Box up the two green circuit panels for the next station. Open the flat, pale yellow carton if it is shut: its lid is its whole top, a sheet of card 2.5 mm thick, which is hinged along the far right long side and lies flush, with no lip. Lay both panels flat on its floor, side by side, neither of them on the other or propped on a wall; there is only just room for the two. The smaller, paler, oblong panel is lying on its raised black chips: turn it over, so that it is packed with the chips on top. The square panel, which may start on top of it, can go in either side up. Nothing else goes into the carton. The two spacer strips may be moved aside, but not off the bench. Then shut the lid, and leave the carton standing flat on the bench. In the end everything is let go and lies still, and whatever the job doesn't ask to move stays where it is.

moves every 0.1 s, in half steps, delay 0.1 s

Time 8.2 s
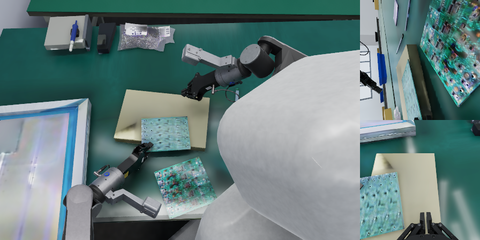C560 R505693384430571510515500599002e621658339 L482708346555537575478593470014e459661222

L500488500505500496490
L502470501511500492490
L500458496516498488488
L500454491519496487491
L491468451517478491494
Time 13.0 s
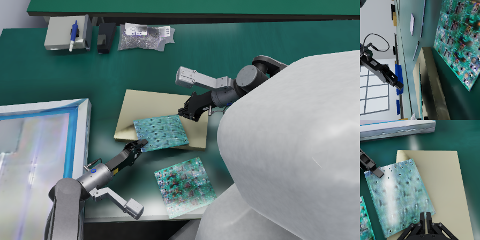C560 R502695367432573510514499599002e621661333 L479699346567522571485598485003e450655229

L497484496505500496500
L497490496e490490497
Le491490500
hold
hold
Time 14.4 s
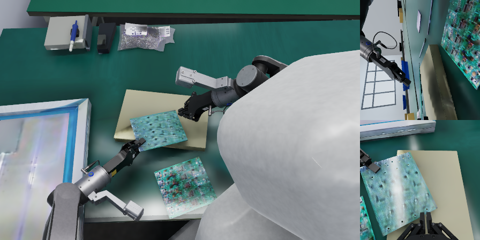C560 R502695367432573510514499599002e621661333 L478696344564517575488599488003e450653223

L494506421502462497497
L495512399500456496497
L497512391503452495497
R496502482e503496506 L497520386503450495497
R494504462499498497500e500500500 L500528385503448495497
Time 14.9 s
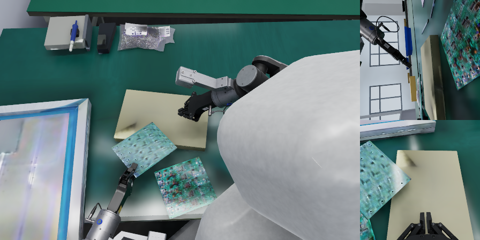C560 R502695367432573511514499599002e621661333 L473696324529511595494599491003e455644197

R490504432500494496500 L500534390503448495497
R482504414499496497500 L501540393502448497497
R477508402497496498500 L499540396504448497497
R479510403497496498500 L499540396506448497497
R484526422496496500500e495512476 L499550417505456496497
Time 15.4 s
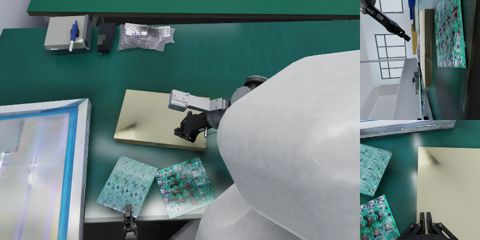C560 R499697349435575509512498599002e619665328 L469702298480503598499600497003e467640183

R489540441e504502484 L502558439502466497497
R499554469 L499548469503480499497
R501556482 L502540488500490500497
R500552491 L501528498
R501546494 L502522501
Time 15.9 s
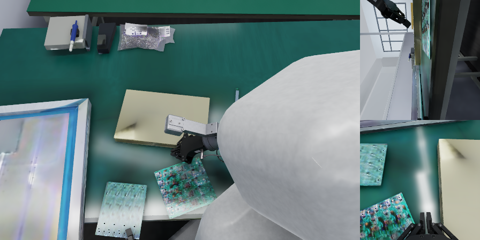C560 R497708339434575507511500599002e619666323 L468713287459501591500600499003e481648182

R502526497 L502512501
R501510498 L502504501
hold
hold
hold
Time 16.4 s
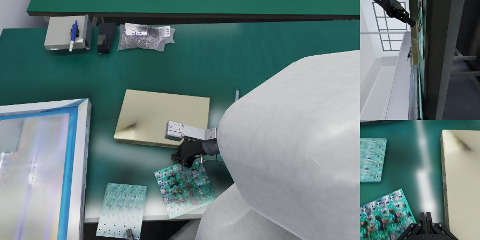C560 R497713338435576507511500599002e620666322 L468715287459501591500600499003e482650183

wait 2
R500510500 L502502501500500500525
R501524498 L502502501500500500525
R506522490 L500502500500500500519
R509514480
R511508467 L504502481500512500500
R513506457 L509500464500524500500
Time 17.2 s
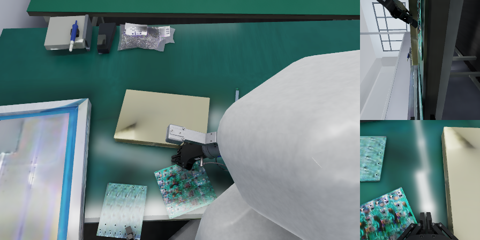C560 R497715337434575508512499599002e621666321 L469715287460500592500600500027e481648183

R517506450 L505494450493530501500
R518506448 L508486449489534499500
R515506453 L503450470479530497500
R512506458 L499420490470526497500e390352496
R512508466 L496412528463526496500e376340533
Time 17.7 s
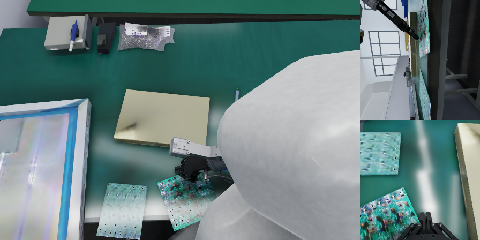C560 R500715328434575509512499599002e623665316 L470708278485512598501599488027e465631181

R510508469 L496424553456524496500
R507494488 L500440557467520498500
R503482504 L507460550476518498500
R502452522500496509500e518482526 L501480526488508500500
R503430531503496520500e536468529 L501488510
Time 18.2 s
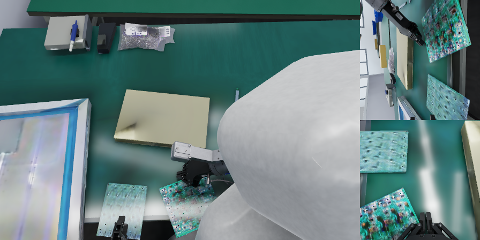C560 R501713325434575506510501599002e625665315 L468694289500540592500592460027e441601195

R503442531505498516500
R500460525503498511500
R498478515
R501494507
hold
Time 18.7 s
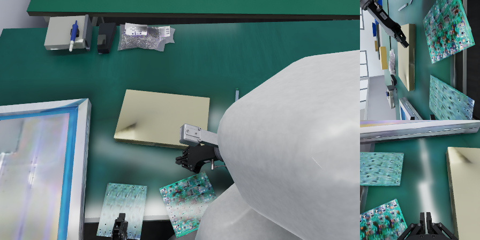C560 R500702331426567507509500600002e630660320 L468693289501540592499592460027e441599196

hold
R506498515501498503540 L492502518496502503479
R512498527502498508540 L487504536494502503479
R551502545509496517538 L474498570493502508488
R584506547511494522519 L467498592490502510500
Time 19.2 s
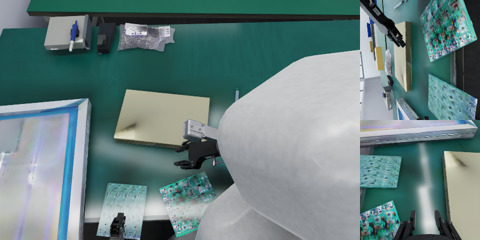C560 R501700334421561507507499600039e633656321 L466695294501545589497589455004e442603195

R610518550512494520508 L456490611489500512500
R613518552512492523500 L452488622489500512500
R609524554513492521500 L444484632490500513500
R602528559513492521500e522462480 L444482636492500514500
R564544550508496514500e499514477 L450484635489502515500
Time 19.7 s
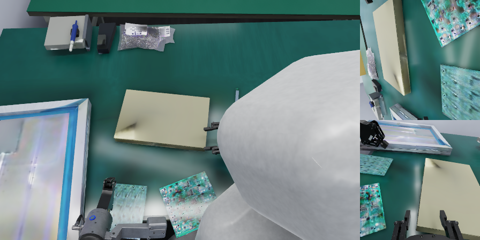C560 R524699348407536506502488599052e650633324 L456698320498560580486579440003e454633190

R528558543503502506500 L453486632488502514500
R497546526 L454488630489502512500
R487540520 L456492627488504514500
R488520509 L471508610490504510500
R495504504 L484522594494502506500
